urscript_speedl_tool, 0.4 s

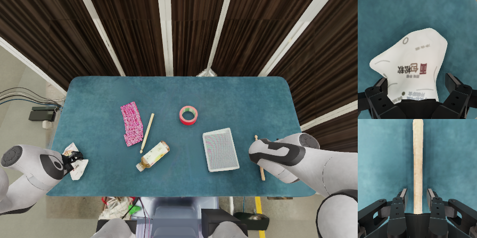R 435 846 115, 0 100 0, -100 0 0, 33. L -523 847 72, 0 100 0, -73 0 -68, 85. Camera 868, 1 93 36, 100 -1 0

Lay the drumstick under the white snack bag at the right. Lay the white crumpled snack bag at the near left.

speedl(in_tool([0.012, -0.014, -0.060, 0.00, 0.00, 0.00]), a=5) # right
rq_move(157) # right
speedl(in_tool([0.005, -0.019, -0.063, 0.00, 0.00, 0.06]), a=5) # left
rq_move(0) # left
